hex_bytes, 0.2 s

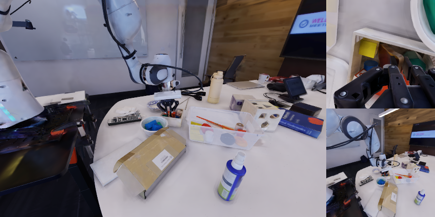R 39 392 656, 14 99 -1, -99 14 4, 16. Camera 454, 0 47 88, 100 0 0

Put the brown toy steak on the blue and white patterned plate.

80480478E800800800FF1
